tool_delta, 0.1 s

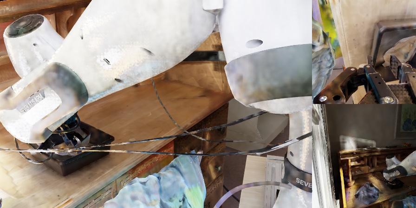R -188 445 779, 9 90 43, -76 -22 61, 34. Camera 715, 0 40 91, 100 0 0

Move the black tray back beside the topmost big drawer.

R485498512505499502499
